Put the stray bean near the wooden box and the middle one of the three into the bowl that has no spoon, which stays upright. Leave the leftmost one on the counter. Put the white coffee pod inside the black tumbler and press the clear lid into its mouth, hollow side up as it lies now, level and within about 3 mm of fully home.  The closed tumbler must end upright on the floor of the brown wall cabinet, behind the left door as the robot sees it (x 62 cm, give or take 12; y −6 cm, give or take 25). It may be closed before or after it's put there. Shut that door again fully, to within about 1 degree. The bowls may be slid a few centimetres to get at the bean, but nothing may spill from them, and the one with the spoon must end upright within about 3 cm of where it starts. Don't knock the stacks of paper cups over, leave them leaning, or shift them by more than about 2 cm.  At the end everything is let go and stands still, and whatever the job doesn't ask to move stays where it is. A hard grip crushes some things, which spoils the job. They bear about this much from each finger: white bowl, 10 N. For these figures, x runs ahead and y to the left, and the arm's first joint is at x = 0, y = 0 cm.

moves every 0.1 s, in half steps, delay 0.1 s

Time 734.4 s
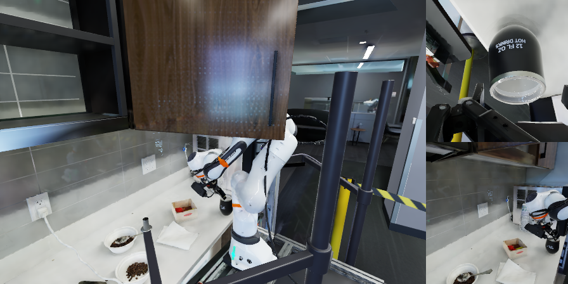C515 R512662530548583528448501585084e572539474

hold
R511518507
R521536514
R524542519
R522530516
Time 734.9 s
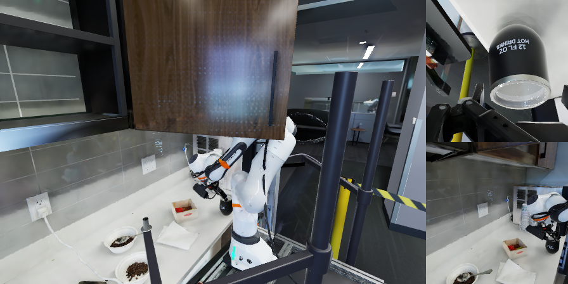C515 R515667532548583528448501586084e571538474

R522516516
R526512517
R526508517
R524508517
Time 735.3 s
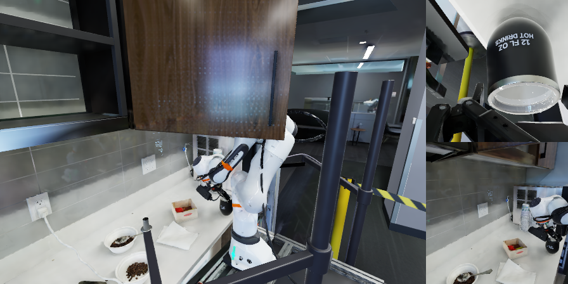C515 R520670534548583528448501586084e570538474

R513504509e499496490
R504502504e495494491
hold
hold
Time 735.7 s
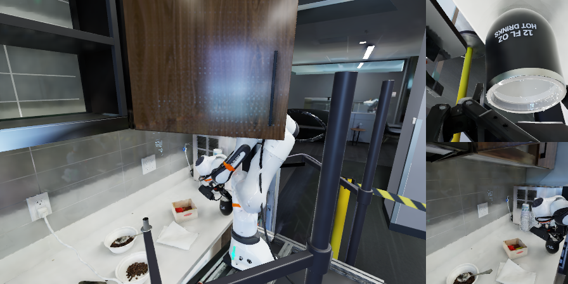C515 R522670536548583529448500586084e571538473

hold
hold
R500500500500500502460
R500500500500500500460
